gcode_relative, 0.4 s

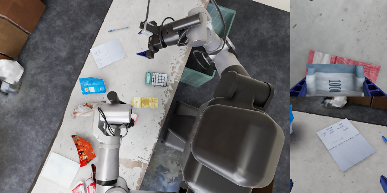R 436 -310 233, 78 24 -58, 29 -96 0, 103. L 371 87 128, -7 25 -97, 97 25 -1, 64. Camera 285 -13 921, 4 -10 -99, -93 -37 0

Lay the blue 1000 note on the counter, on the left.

T2 G91 G1 X0.3 Y34.6 Z0.6 A0.1 B0.1 C15.9 S40.0
